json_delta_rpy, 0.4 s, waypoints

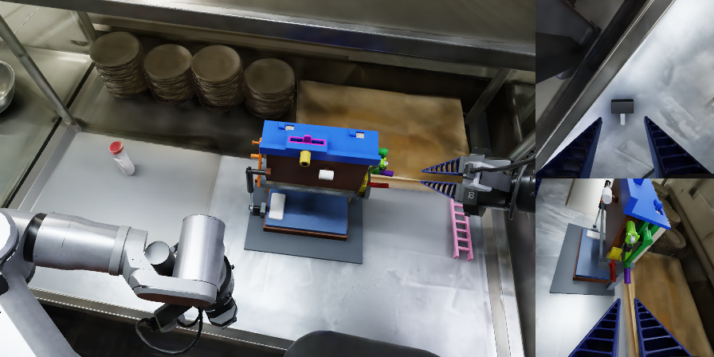R 524 -181 222, 27 81 -53, 89 0 45, 19. L 246 185 45, -2 4 -100, 76 65 1, 55. Camera 95 54 851, 50 10 -86, 19 -98 0

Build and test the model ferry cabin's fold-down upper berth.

{"right": {"position": {"x": 0.0, "y": -0.1, "z": 0.0}, "rotation": {"roll": -0.1, "pitch": -0.1, "yaw": 0.0}, "grip": 0.18}, "left": {"position": {"x": -1.2, "y": 0.2, "z": -34.3}, "rotation": {"roll": 0.1, "pitch": 0.1, "yaw": -0.1}, "grip": 0.55}}
